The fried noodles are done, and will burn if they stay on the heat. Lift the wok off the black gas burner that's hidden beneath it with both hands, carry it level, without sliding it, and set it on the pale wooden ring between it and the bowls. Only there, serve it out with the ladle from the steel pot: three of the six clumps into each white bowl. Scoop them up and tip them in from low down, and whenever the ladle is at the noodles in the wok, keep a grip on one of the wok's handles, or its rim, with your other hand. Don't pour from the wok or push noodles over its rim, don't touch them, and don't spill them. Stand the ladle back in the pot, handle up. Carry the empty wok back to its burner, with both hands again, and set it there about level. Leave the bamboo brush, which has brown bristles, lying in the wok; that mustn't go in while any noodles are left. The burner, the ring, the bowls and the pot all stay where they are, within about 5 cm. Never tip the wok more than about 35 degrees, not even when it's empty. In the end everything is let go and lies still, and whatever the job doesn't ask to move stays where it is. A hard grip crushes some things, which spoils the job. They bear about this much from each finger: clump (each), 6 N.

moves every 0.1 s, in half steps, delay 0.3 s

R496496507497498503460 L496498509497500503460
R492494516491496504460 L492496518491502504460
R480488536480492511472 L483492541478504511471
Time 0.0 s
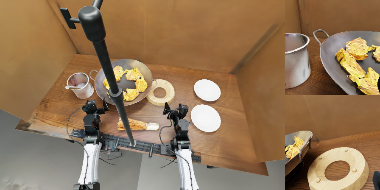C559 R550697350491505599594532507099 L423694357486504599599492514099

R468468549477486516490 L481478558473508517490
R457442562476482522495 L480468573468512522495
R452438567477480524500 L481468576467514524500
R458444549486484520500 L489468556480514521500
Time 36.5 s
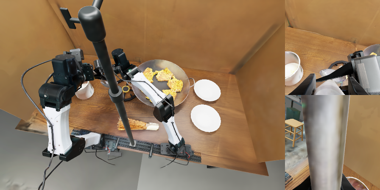C559 R429642363403511477475468591017 L435619360499546589599487508033

R514474532501506504490 L500502465
R527468543499512504490 L499502471
R546454547497522505490 L499506488498498500513
R556438544496528507490 L498506500498498499513
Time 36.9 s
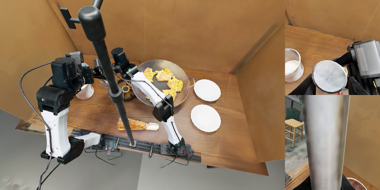C559 R429640363403511477475467591017 L435619356500547588599487507033

R560428537494532508490 L499506506498498499507
R570416529494536508490 L508512519497502497500
R578408525494538510490 L518520531496504493500
R578414525494538510490 L524524540496504491500
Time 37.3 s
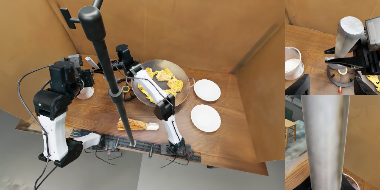C559 R434638371402509485483468593017 L435619353499547588599487507045

R577432529492538510490 L533534552492506485500
R576450533490540509490 L539540563492508481500
R575464538489540507490 L543548568489510480500
R575474540490542509490 L543556570487512478500
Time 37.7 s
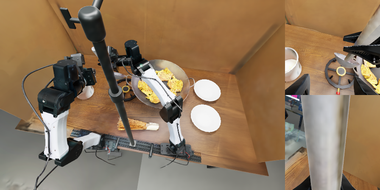C559 R444627375400505500498468595017 L437621356501547589599485507045

R577476537492542510490 L546560571486512477500
R578478535490542509490 L548564571486514477500
R580480534490542511490 L544566566486514475500
R583480536492542510490 L541566560488514474500
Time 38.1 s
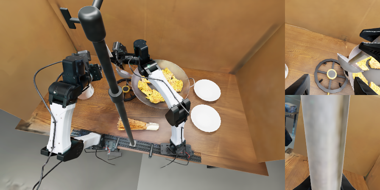C559 R454624380401502517515471595017 L443627367508548587597476504045

R582486534492542510490 L541568558486514475500
R583488536490542511490 L540576556485514473500
R583488536493542512490 L538580555485514473500
R582488534493542512490 L534582549483514473500
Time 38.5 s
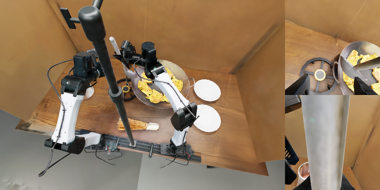C559 R464624385406500533532475591017 L449636378518550584594466500045

R582490534493542512490 L533584544481514474500
R584490534493542512490 L532588542483514471500
R584490534493542512490 L532588538483514471500
R586490533493542514490 L528594530481514472500
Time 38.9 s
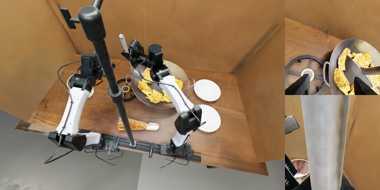C559 R475625390413499549548479585017 L454647386529551581589454497045

R587490531493544514490 L526596525480514470500
R585490531493542514490 L525594521480516470500
R587490531493542514490 L524598513480516470500
R589490530495544514490 L522600507480516470500
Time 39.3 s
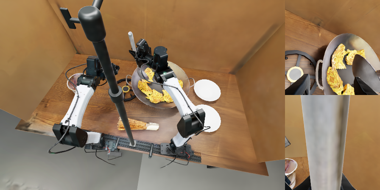C559 R485626395423498564563483576017 L458659393540551576582443495045

R587492529495542514490 L519598502479516470500
R566488517497532513490 L514568499482512477500
R561486514499530513490 L513558493485512479500
R558486511498528511490 L510550491489512480500
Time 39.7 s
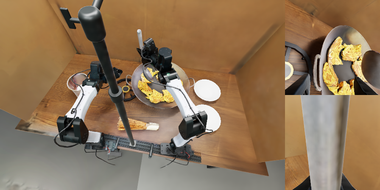C559 R496627401435499576576487564017 L461673396551549571573432495045

R560486510498528511490 L508556490487510480500
R558486509498526511490 L508556490486510483500
R551488506498522511490 L506548490488508484500
R544490504498520511490 L504538493489508486500
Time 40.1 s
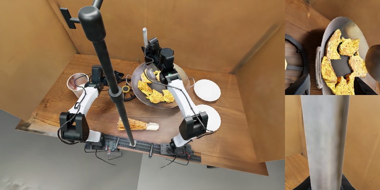C559 R502628404444498583583489555017 L462681396558548566567426495045

R539490501498518509490 L503534493489506488500
R537488499498516509490 L503532495491506490500
R539486499500516508490 L501532494491506490500
R539486501500516510490 L501534494491506490500
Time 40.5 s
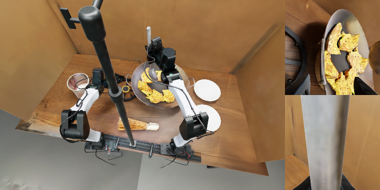C559 R506628406450499587587491549017 L463687395562547563562422497045

R537488499500516510490 L501532494492506492500
R532488497500514508490 L501526494494504493500
R528488495500512508490 L499520496495504495500
R525484494500510508490 L497516497495504495500
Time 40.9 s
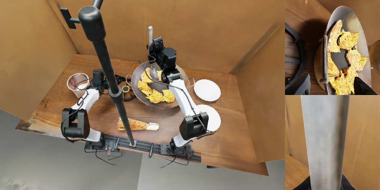C559 R509628407454499589588492546017 L463690394565546561560420497045

R525484492502510508490 L497514497495504495500
R523484493502510508490 L498514499495504495500
R523484493502510508490 L500514498495502497500
R519486493501508506490 L500512498
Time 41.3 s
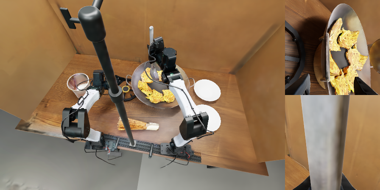C559 R510629408455499589589492545017 L464691394566545560559419497045

R513490495501506504490 L500508498
R506498499 L500504498
R500504502
R499506502
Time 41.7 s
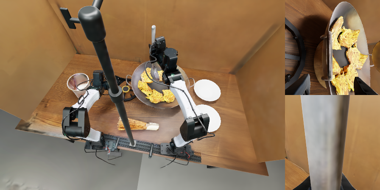C559 R512626407458497591591494542017 L464692394567546559558418498045

R499502502
R497502503
R497502503
hold
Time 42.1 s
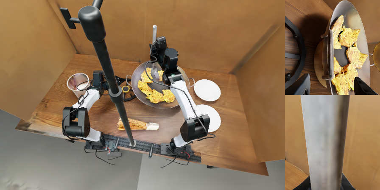C559 R513626407460497591591495540017 L464692393567546559557418498045

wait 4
L506504507500500500486
L511508512500500500486
L522520524500500500493
L530526532
L531524526
L530518524
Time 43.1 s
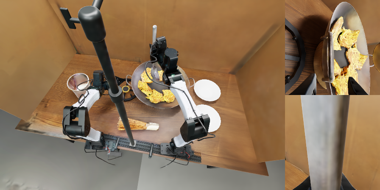C559 R513626407460497591591495540017 L464693395567545559557418498032

L525506527
L525504527
L523498527
L522494526
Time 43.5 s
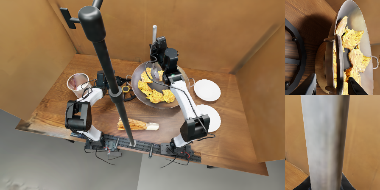C559 R513626407460497591591495540017 L467698398567545558557418499032

L518492523
L517492521
L518492523
L520494524502500501500
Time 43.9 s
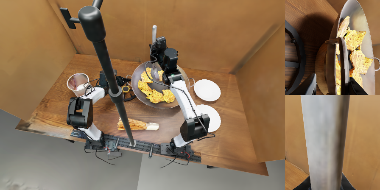C559 R513627407460497591591495540017 L470701400567546558557418499032

L517492521
L514490515
L511488512
L511488512
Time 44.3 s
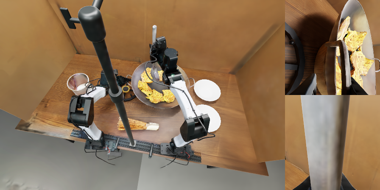C559 R513627407460497591591495540017 L471702402567546558556417500032

L511488512
L511488512
L508490508
L505492505
L503496503
